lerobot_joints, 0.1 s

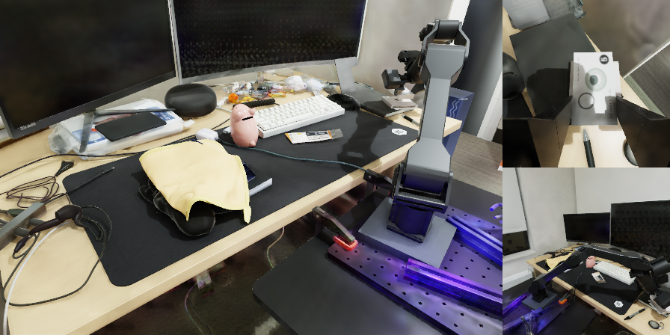R joints -73 145 132 -46 -15 -22, 571 219 63, 41 39 -82, 69 -73 0, 45. Camera -550 -81 427, 65 55 -52, 65 -76 -1
{"j1.pos": -73.2, "j2.pos": 144.8, "j3.pos": 132.3, "j4.pos": -45.8, "j5.pos": -14.9, "j6.pos": -22.2, "grip.pos": 52}

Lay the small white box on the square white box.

{"j1.pos": -73.7, "j2.pos": 145.6, "j3.pos": 133.6, "j4.pos": -46.4, "j5.pos": -15.0, "j6.pos": -22.9, "grip.pos": 43}
